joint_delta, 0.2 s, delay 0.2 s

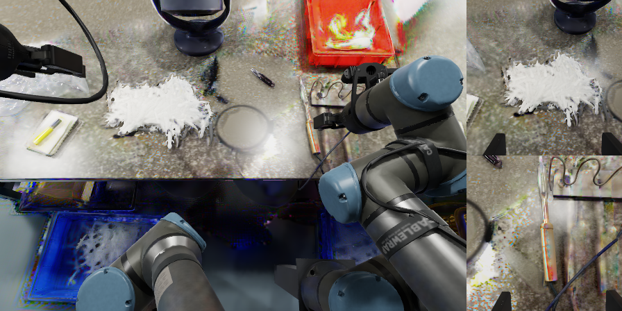R joints -67 -66 -135 -54 85 20, 397 -257 191, 31 0 -95, 3 -100 0, 87. L joints -45 -55 -109 -86 71 42, 379 313 416, 47 -2 -88, -1 -100 2, 87. Camera 84 -3 769, 37 2 -93, 2 -100 -1

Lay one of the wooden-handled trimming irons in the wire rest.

R515467436570509509500
